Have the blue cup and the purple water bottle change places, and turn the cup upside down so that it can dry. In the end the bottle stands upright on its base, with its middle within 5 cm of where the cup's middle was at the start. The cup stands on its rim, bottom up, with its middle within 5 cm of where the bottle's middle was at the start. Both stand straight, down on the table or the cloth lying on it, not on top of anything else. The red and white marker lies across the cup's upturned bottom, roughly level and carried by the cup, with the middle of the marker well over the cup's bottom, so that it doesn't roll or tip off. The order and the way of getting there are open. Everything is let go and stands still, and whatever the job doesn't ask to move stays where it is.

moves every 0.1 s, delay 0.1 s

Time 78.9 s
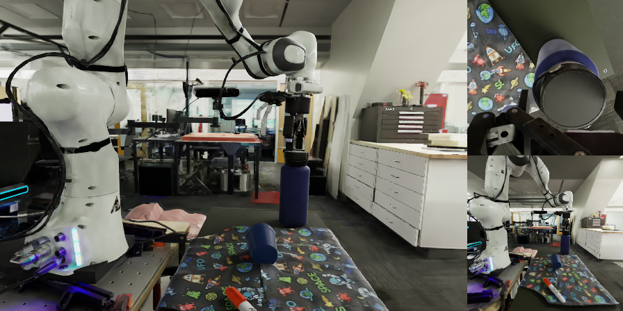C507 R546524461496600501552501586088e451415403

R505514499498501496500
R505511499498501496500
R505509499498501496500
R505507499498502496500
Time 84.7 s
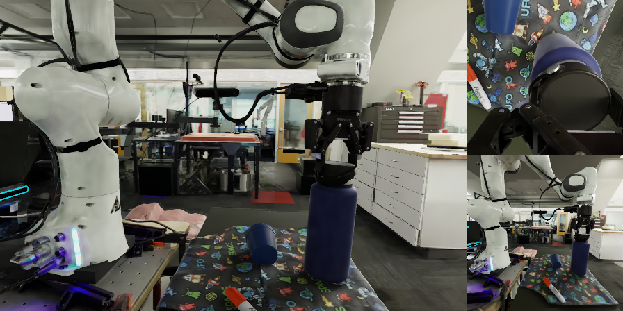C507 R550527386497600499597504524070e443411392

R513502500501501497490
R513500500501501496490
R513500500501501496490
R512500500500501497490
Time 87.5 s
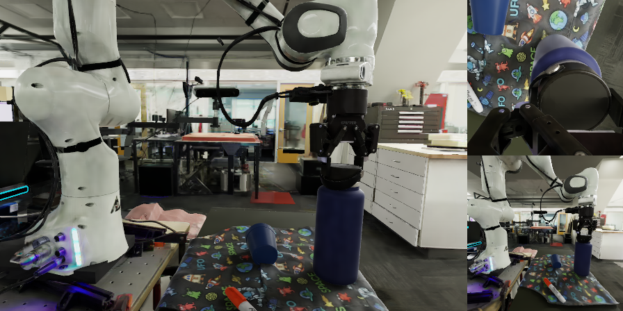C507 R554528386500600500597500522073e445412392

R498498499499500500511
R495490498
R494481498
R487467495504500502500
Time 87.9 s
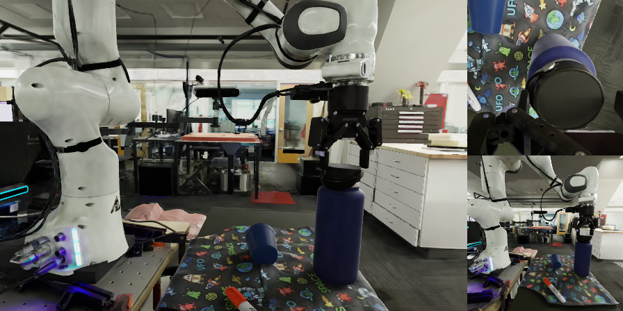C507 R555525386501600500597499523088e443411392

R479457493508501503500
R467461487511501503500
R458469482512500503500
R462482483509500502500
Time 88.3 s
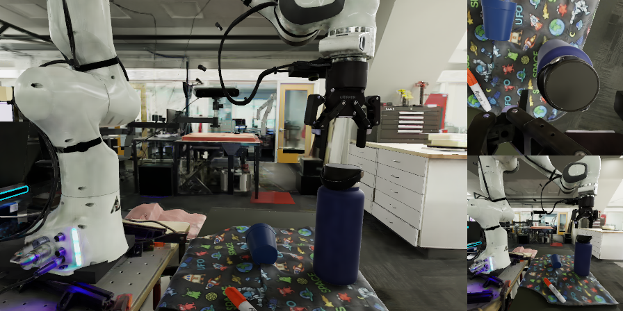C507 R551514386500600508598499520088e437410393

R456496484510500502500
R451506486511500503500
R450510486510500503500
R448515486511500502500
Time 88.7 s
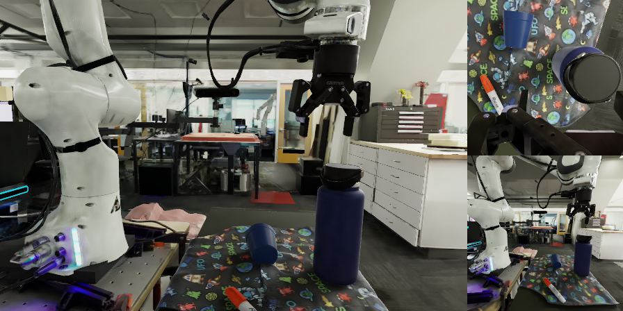C507 R541510382498598519598498518088e430409394

R446519489512500502500
R449520491512500502500
R451527494513501502500
R453532498514501502500
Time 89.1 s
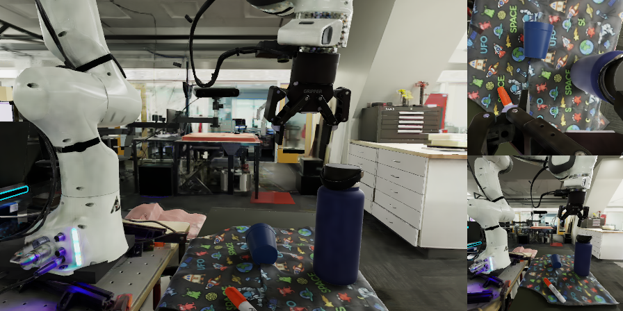C507 R530513379496596529599499517088e425409395

R459532500513501502500
R464537503513501502500
R469541506514502502500
R475541507513502502500
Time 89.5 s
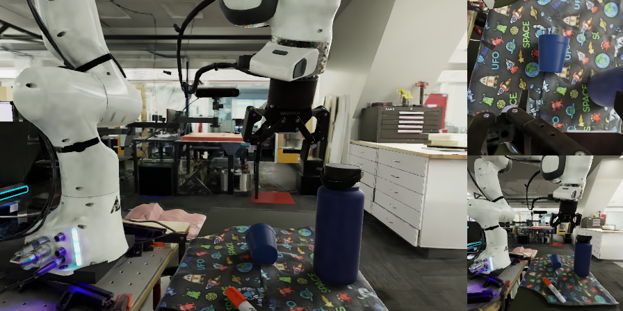C507 R519522380496590544599498514088e423409394

R481547507514502502500
R487551508515502502500
R491552507515502502500
R496555507516502502500
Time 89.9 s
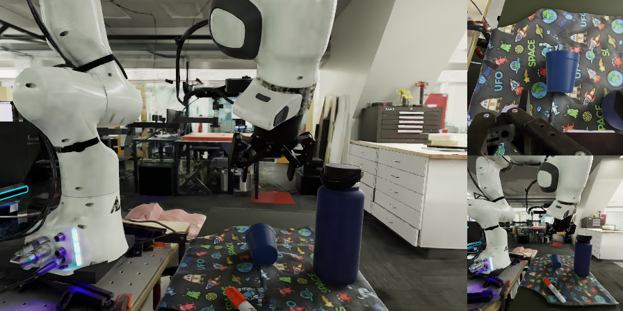C507 R514532384495582557599498512088e429409390

R499555507516503502500
R501552506515503502500
R502541501511502502500
R504535499509501502500
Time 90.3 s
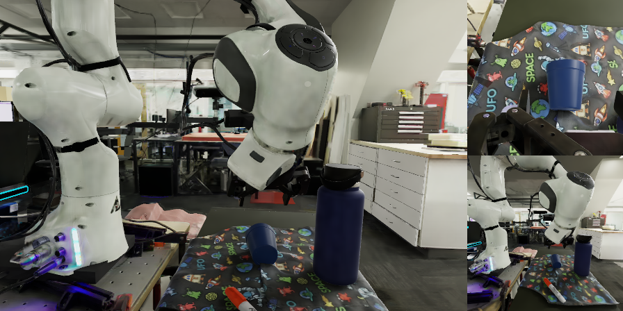C507 R514545389495571570600499509088e442412384

R505529499509501501500
R505525500508501501500
R503522501508501501500
R501519501508501501500
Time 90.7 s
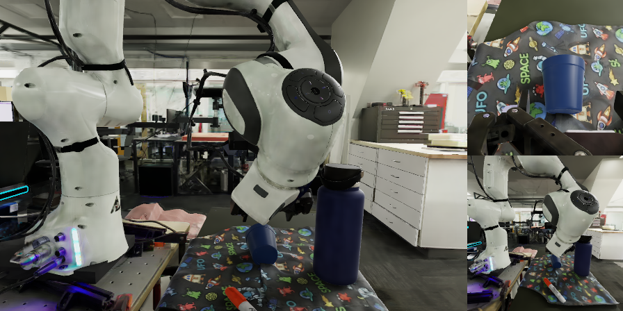C507 R516552390495566575600499507088e451415379

R500516501507500501500
R499515501507500501500
R499514501506500501500
R499513501506500501500
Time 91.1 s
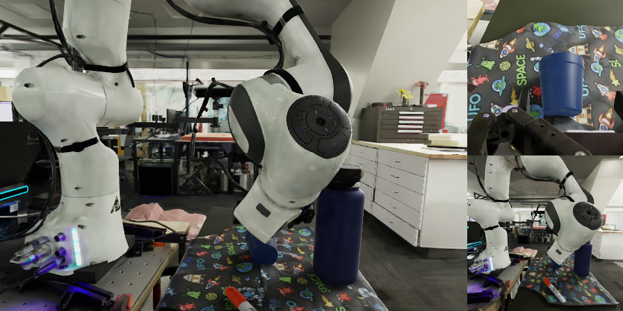C507 R517556391495562578600500506088e457419376

R498512501506500501500
R498509500505500501500
R497507500503500500500
R497505499
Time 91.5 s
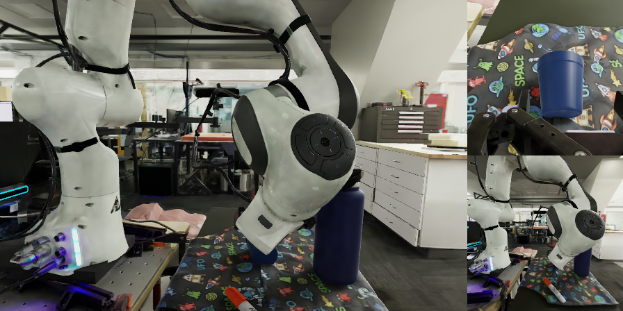C507 R517558391495559580600500506088e460421374

R496504500
R496503500
R495503500
R495503500
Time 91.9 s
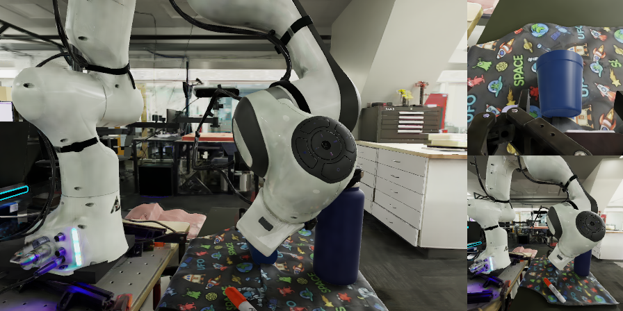C507 R518558391495559581600500506088e461421374

R496503500
R497502500
R498501501
hold
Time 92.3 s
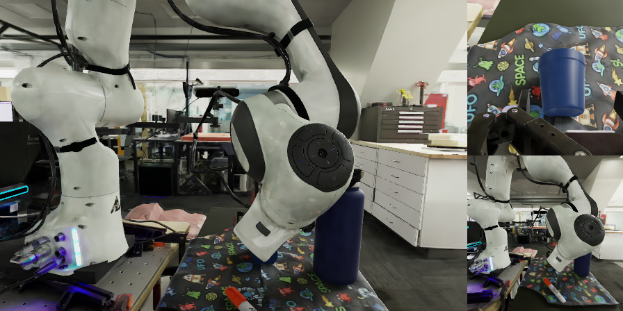C507 R517559391496558581600500506088e461422372

hold
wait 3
R499509506500502500500
R499519513500503500500
R498527519
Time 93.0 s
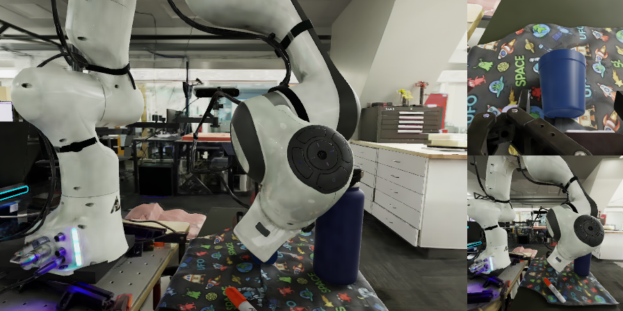C507 R517560392496557582600500505088e462422372

R498532520
R498532518
R500525512
R500521509
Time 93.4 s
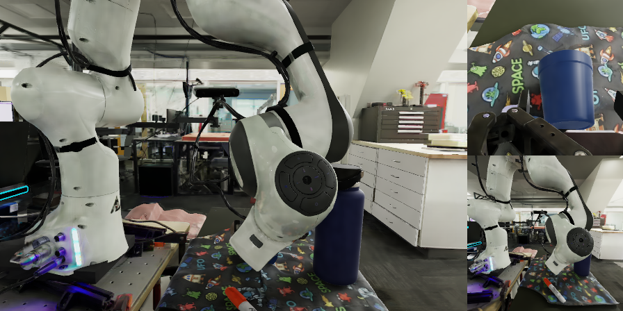C507 R516565397497556583600500504088e465424371

R501518507497500500500
R502517507497500500500
R502517507497500500500
R502517506497500500500
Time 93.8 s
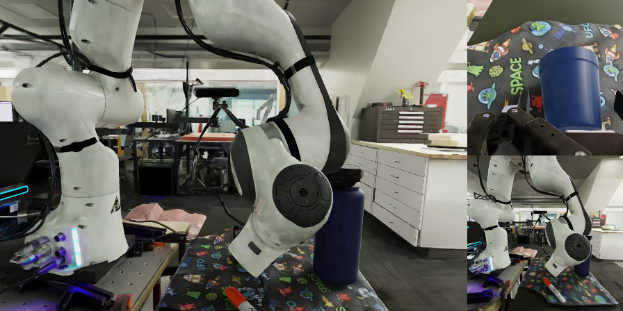C507 R516569400497555583600500504088e468426371

R502517506497500500500
R502517505497501500500
R502515505497501500500
R502513503497500500500
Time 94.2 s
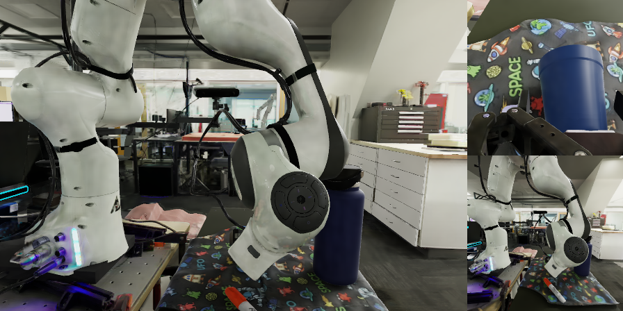C507 R515572402497555583600501504088e469428371

R502511501497500499500
R503509500496500499500
R503508499496500499500
R503508500496500500500
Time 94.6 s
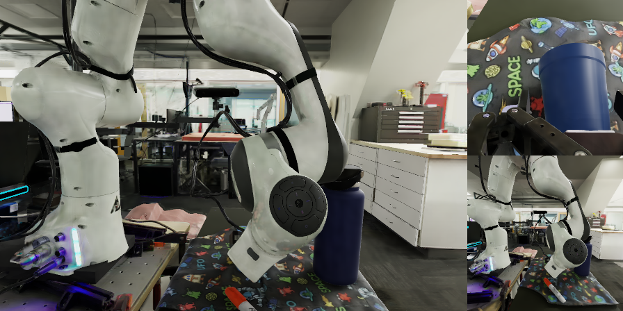C507 R516573402497555583600500503088e470428371

R502507501
R500505501
R500503500
R499501498
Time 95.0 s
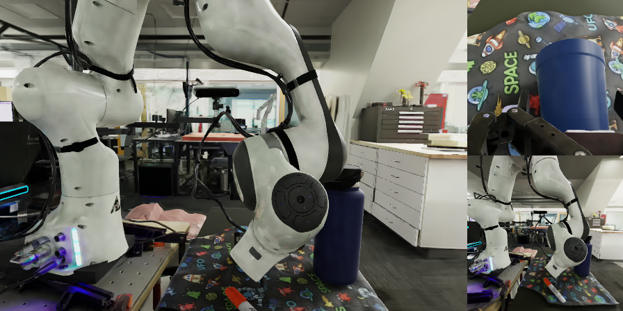C507 R516575403497558582600500504088e471428371

R499500498
R499499498
hold
hold
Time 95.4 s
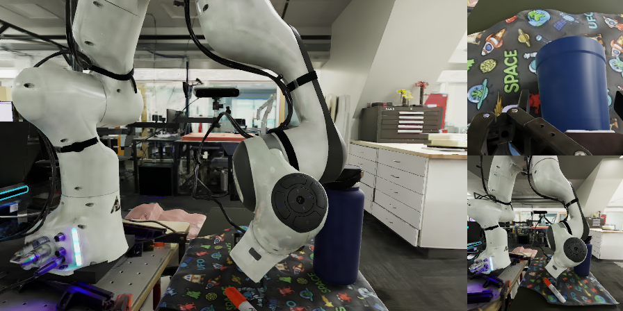C507 R516575402497558581600500504088e471428371

hold
hold
hold
R500498501501500500460
R500498501501500500460
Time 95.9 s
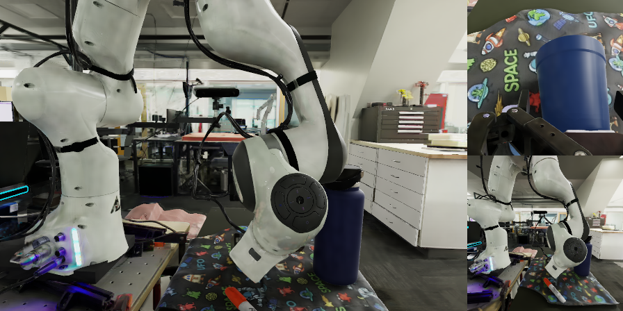C507 R516575402497558581600500504088e471428371

R500498501501500500460
R500497501501500500460
R499487502501500500460
R498477504500500500460
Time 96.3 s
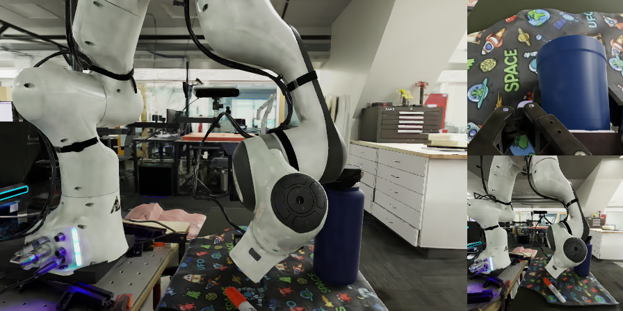C507 R516575402497558581600500504065e470428372

R493468516494499498460
R488461528488497497490
R487461540483496496490
R487465546479496495490
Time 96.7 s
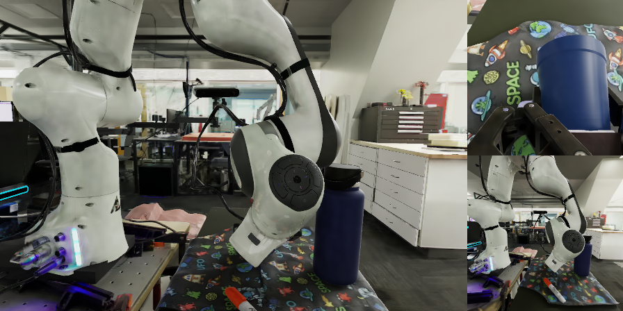C507 R516569406497560580600498505065e465423376

R488472540479497495490
R491476537478497494490
R496479535477497493490
R499483526481498494490
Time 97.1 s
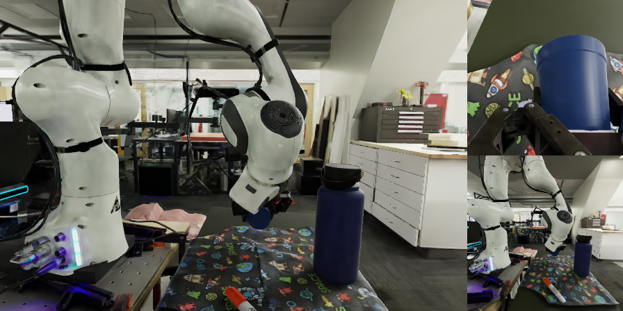C507 R514562419496572569599495511065e453415388

R506484528479497493490
R512485528477497492490
R511489520482497494490
R515489521480496494490
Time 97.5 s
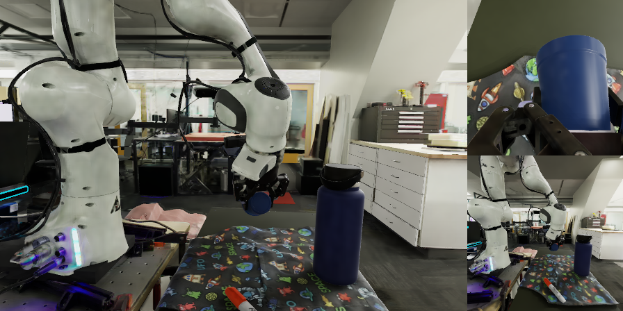C507 R516558431499586552598491517065e442411397

R521490520477495493490
R529491521474495492490
R535491528474494490490
R536493528476494490490
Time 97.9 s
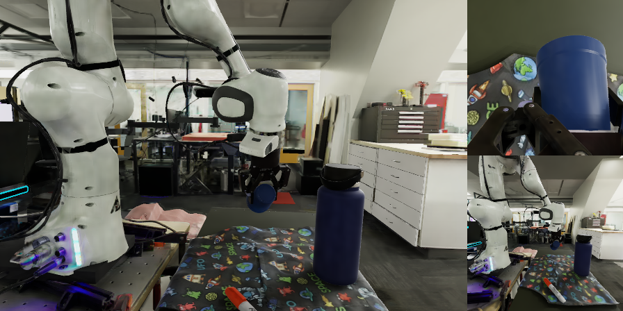C507 R520555436502595530596491525065e439411400

R530497523483496492490
R530500521485497493490
R526502516490497495490
R530503519486496494490
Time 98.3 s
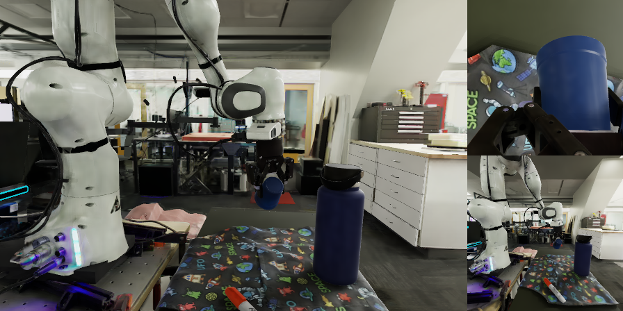C507 R527553441508599509594489532065e442412402

R534504523483495494490
R536506525478494493490
R539508526476494493490
R539511526475494492490
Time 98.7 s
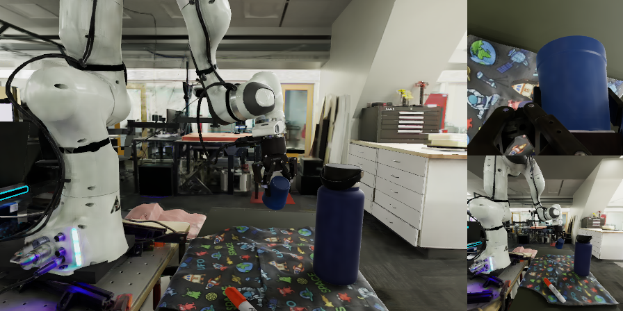C507 R533554446515599492591490539065e450414403

R540514525475494492490
R538518525475494491490
R536521525475494491490
R532524523475494491490
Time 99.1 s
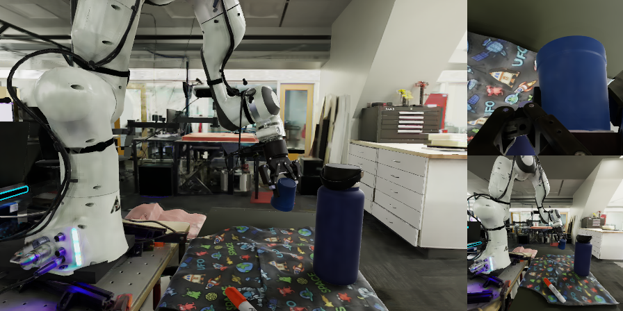C507 R540557452523592468588494547065e461420409

R528525520477494491490
R524522517482495493490
R520520512488497494490
R518516508492498495490
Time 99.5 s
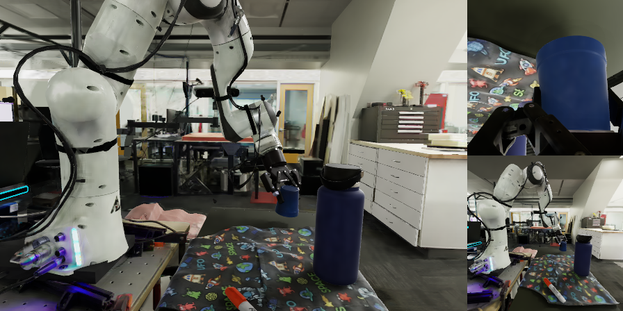C507 R544563456531581450585500552065e470429418

R516512504494498496490
R514510504495498497490
R512509504496498497490
R511509505496498497490
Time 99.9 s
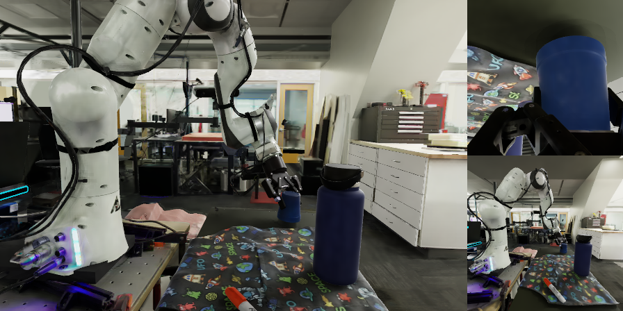C507 R546567457532578446585501553065e473433422

R511510505496497497490
R510508506497498497490
R510505506498498497490
R510502505498498497490
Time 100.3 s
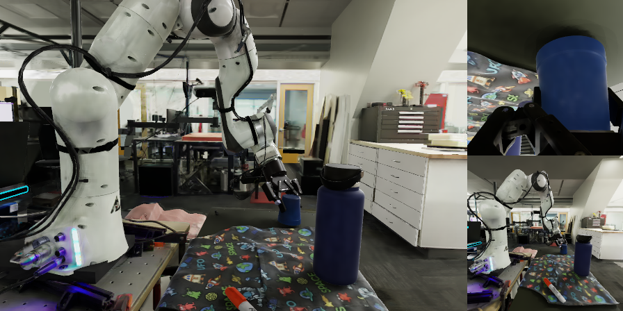C507 R546570457533576445584502553065e474435423

R510500504499498497490
R510500504499498497490
R509500504499498497490
R507501504
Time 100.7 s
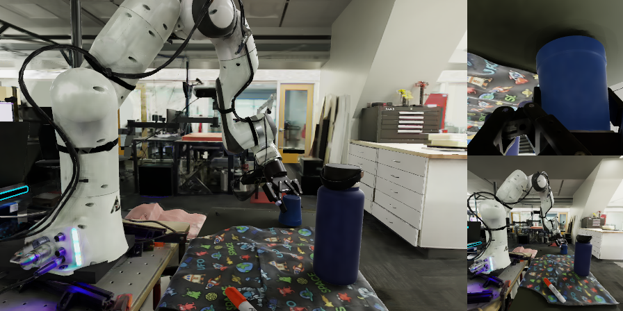C507 R547570457534576445584501554065e475436424

R504501503
R502501502
hold
hold
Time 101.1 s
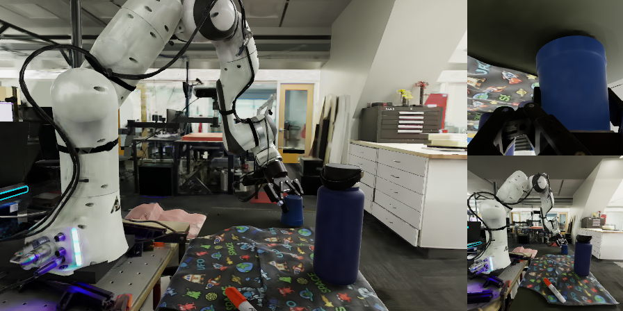C507 R548570458536575444584500555065e475437425

hold
hold
hold
R499499499500500500524
R499499499500500500524
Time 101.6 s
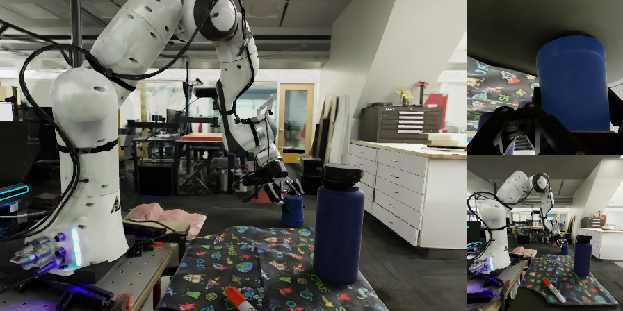C507 R548570458537575444584500555065e475437425

R499498499500500500524
R499497500500500500516
R500487500501500501507
R500477500
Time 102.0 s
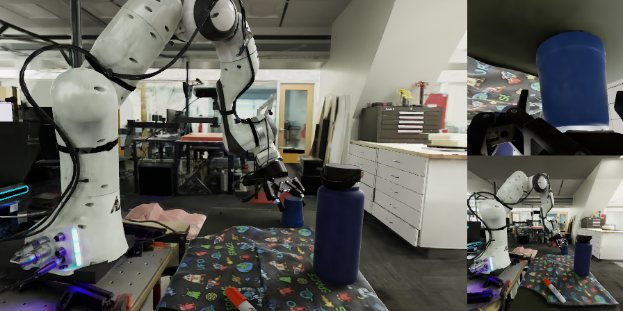C507 R549570458537575444584500555088e475437424

R500460498505500504500
R498448497508500507500
R497438490512500511500
R497433484515499512500
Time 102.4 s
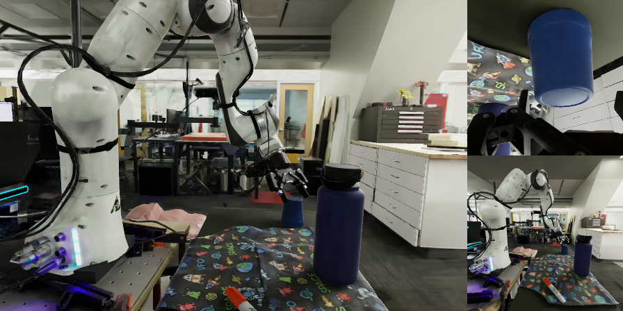C507 R551561459535577446584499554088e472432421

R495444472516498512500
R493456463516498511500
R484477456514497510500
R478492454514497510500
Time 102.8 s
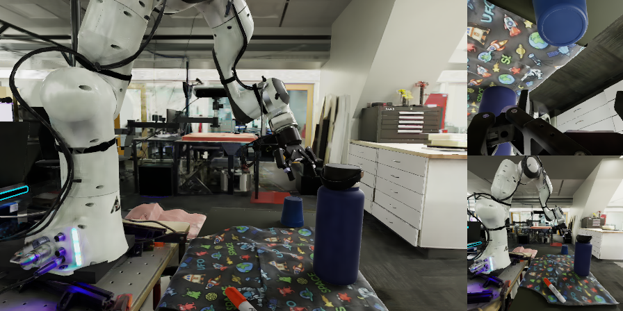C507 R554544452527586457585500553088e463422411

R476501461511497508500
R472505463511498508462
R470507463511498507462
R469508462512498507465
